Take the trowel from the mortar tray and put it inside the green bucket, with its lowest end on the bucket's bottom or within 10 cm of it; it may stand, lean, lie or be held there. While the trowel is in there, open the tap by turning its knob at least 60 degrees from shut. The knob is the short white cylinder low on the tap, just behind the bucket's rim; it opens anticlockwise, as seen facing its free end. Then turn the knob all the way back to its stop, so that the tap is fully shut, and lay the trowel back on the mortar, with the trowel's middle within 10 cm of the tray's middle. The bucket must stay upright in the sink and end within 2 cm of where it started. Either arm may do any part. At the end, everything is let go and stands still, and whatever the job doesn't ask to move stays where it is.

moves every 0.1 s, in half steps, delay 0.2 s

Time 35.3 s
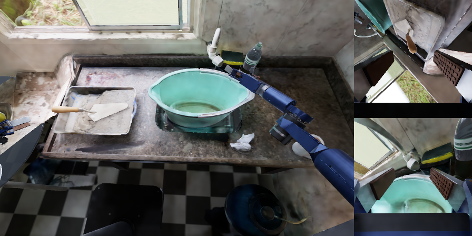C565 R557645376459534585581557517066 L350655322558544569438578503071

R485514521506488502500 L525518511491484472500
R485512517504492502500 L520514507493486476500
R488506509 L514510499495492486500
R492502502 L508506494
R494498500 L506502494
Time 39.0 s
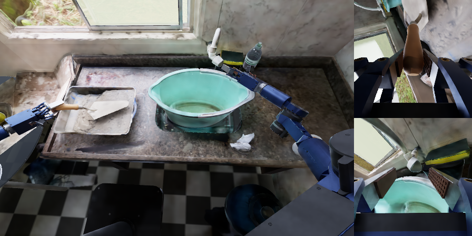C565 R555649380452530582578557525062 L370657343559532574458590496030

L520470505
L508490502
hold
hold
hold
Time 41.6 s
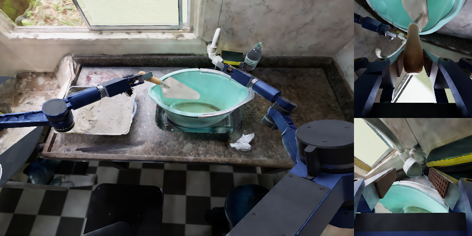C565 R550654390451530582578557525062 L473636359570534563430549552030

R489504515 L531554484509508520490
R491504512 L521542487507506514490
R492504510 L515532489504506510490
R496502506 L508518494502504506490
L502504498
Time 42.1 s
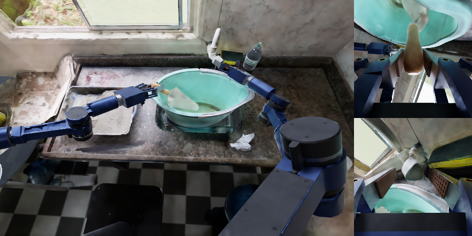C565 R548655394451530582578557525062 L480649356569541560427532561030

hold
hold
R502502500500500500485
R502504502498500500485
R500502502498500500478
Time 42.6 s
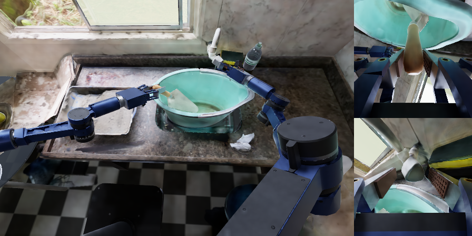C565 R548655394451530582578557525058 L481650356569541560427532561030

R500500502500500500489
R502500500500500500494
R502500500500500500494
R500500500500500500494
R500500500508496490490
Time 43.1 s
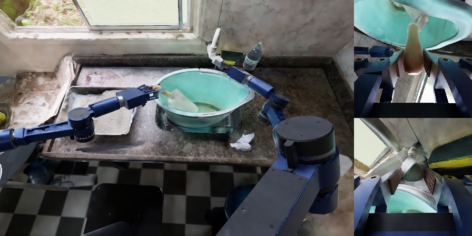C565 R548656394451530582578558525042 L481650356569541560428532561030

R502500500513492479490
R502502500515490475490
R500502500517488471490
R500502500518488467490
R500500500520488467490
R500500500522486465490
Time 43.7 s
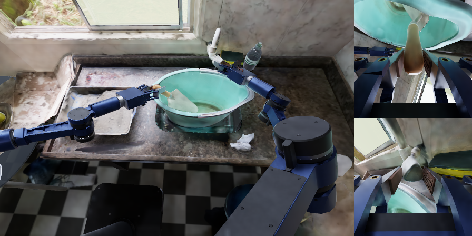C565 R548656394451531581586531540041 L481650356569541560428532561030

R500502500522486463490
R500502500522486463490
R502500500522486463490
R502500500522486463490
R502500500522486463504
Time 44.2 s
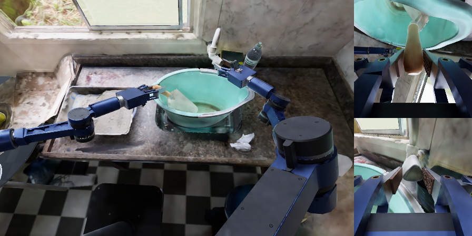C565 R548656394451531581583491554039 L481650356569541560428532561030

R502500500522486465500
R502500502522486467500
R500502502521488469500
R500502500517488469500
R500500500515490473500
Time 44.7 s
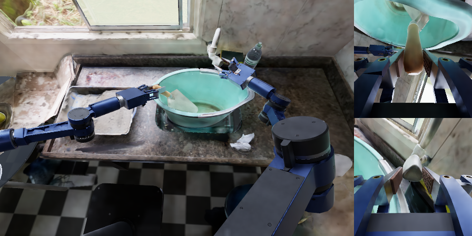C565 R548656394450530581566453558038 L481650356569541560428532561030

R502498502515490477500
R500500500507494488500
hold
hold
hold
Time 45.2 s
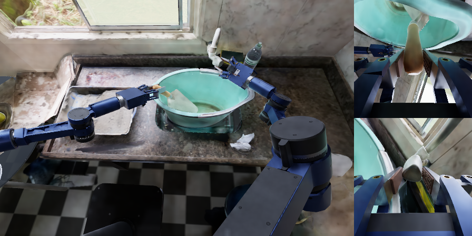C565 R548656394450531581554439558038 L481650356569541560428532561030

hold
R500498500493506512500
R498498498485510525500
R498500498482512533500
R498500500480514535500
R500500500476516537500
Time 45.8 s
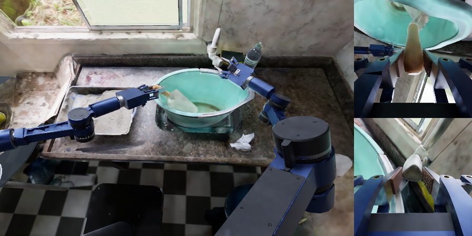C565 R548656394450531581566453559038 L481650356569541560428532561030

R498498498474516541500
R498498500474516543500
R498498500474516543500
R498498500476516541506
R500498500476516541500
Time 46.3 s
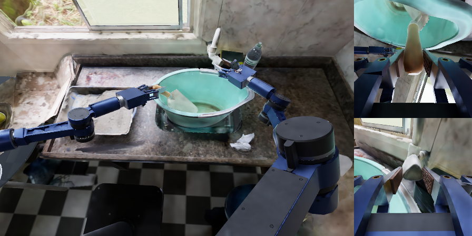C565 R548656394451531581585498553039 L481650356569541560428532561030

R498498500476514541500
R500498500478514537500
R498500500479512531506
R500498502481512529500
R500498502485510525500
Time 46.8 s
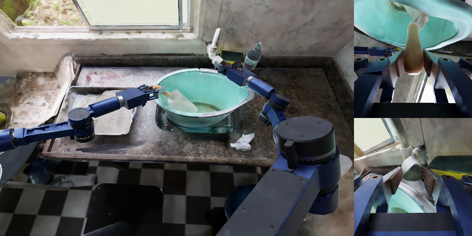C565 R548656394451531582585539537040 L481650356569541560428532561030

R500500500487508523500
R500500500489508519500
R498500500491506516500
R500498500491506514500
R500500502491506514500
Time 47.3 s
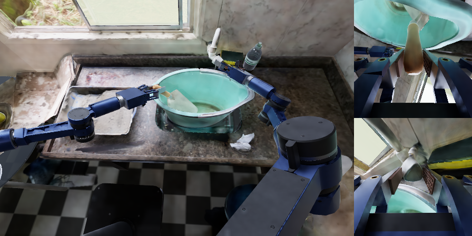C565 R548655394451530582578558525042 L481650356569541560428532561030

R500500502493504512506
R500502500493504512500
R500500500496502508514
R500500500498500502512
R498500500500500500509
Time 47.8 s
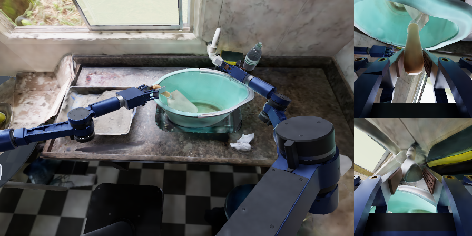C565 R548655394451530582572567518044 L481650356569541560428532561030

hold
hold
hold
hold
hold
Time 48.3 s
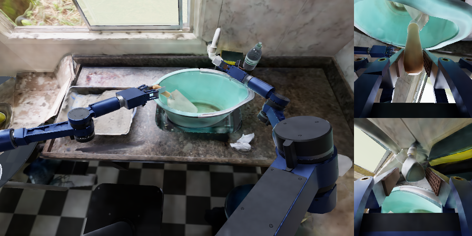C565 R547655394451530582571568518052 L481650356569541560428532561030

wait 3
R509496486 L492480504496496494490
R517490471 L484460509493494488490
R528482461 L473442515493492482490
R532478454500500496500 L465432518491490478490
R538472448501500486505 L447422519489488473490
R539466444503500480505 L433414515486488469490
R537460446505500478507 L408428512486488469490
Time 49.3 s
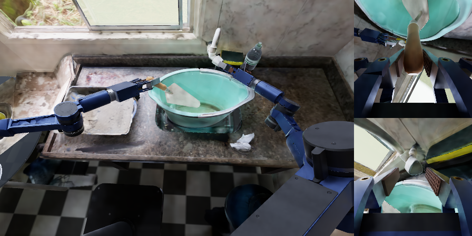C565 R553651384452532582574564519053 L473635358570534562431551551030

R536460450505500474505 L392440507486486469490
R532464458505500476506 L380466498487488475490
R528468463505498478505 L373486492487490479490
R520474467503498482506 L371502488487490481490
R519476473503500484500 L373510486487490483490
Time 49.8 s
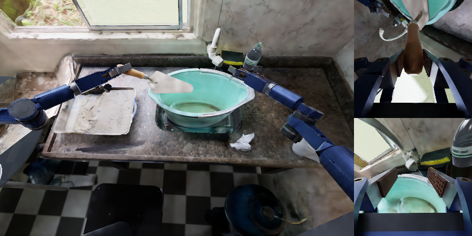C565 R562642371459538583586545522060 L446621358571523566443574536030

R511486485502500492500 L375520484487490485490
R504496496 L377526482489490487490
L379534480487490489490
L379538478487490489490
L381544480488488491490
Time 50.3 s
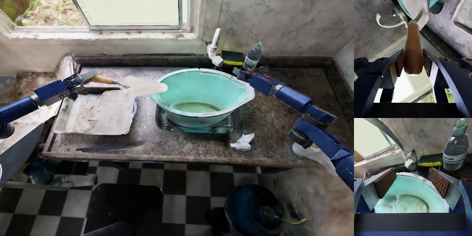C565 R564639368461540583589539523062 L414627352569521570452585522030

L383552478486488493490
L391562477486490493490
L395570479486490495490
L407576482484490499490
L419578484486492499490
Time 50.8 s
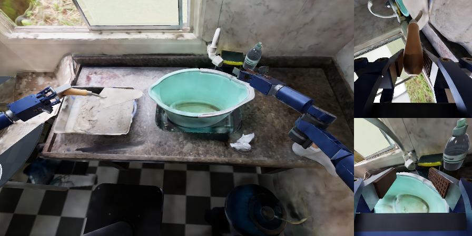C565 R564639368461540583589539523062 L385641346563525573458590506030

L435576487488492499490
L447572491488494501490
L464560492490496498490
L472552495492496498490
L482540497494496500490
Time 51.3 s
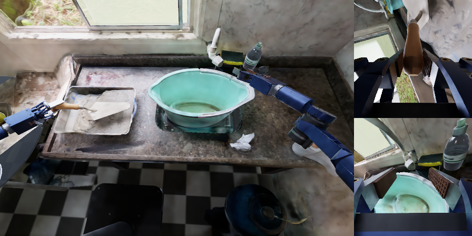C565 R564639368461540583589539523062 L369660342560533573459591493030

L488530497496498500490
L496516498
L498504500
hold
hold
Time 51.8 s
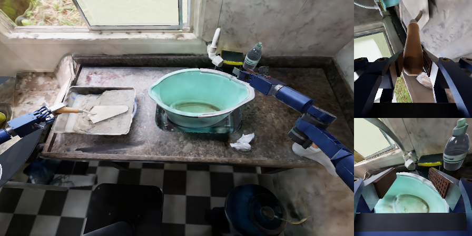C565 R564639368461540583589539523062 L366666342558534574459591490030

L500500500500500500518
L500500500500500500518
L500500500500500500516
L500500500500500500505
hold
hold
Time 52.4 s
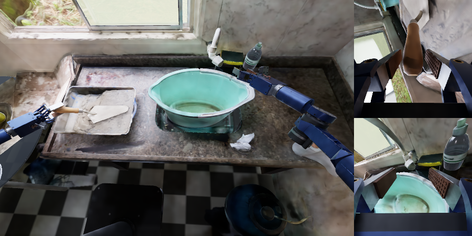C565 R564639368461540583589539523062 L366666342558534574459591490046

hold
L487492483500500500507
L472484465500500500507
L462474454500498500513
L455466448500498500509
L458456452498500500511
L462446458500500500507
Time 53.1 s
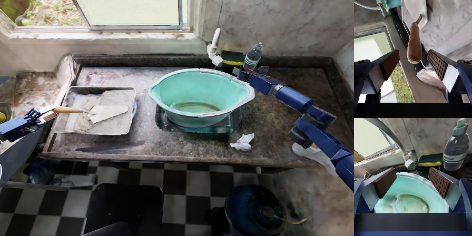C565 R564639368461540583589539523062 L359660333558534574459591490058

L468448467500500502507
L475456473
L485474487
L494494498
hold
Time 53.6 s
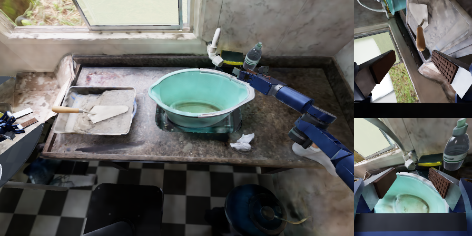C565 R564639368461540583589539523062 L352649324558535574459590489066

hold
hold
hold
hold
hold
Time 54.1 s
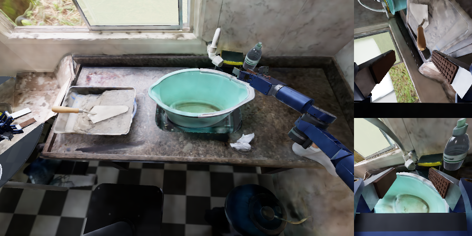C565 R564639368461540583589539523062 L352649324558535574459590489066

hold
hold
hold
hold
hold
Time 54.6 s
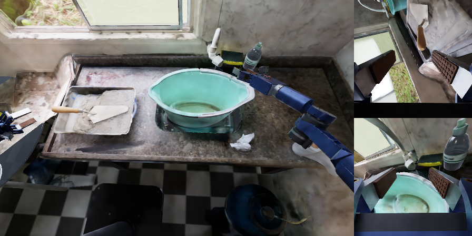C565 R564639368461540583589539523062 L352649324558535574459590489066

hold
hold
hold
hold
hold
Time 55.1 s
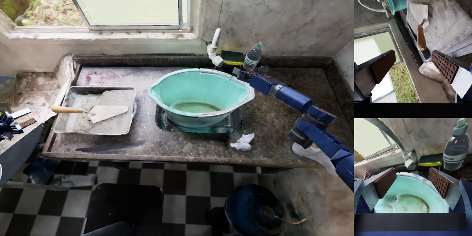C565 R564639368461540583589539523062 L352649324558535574459590489066

done
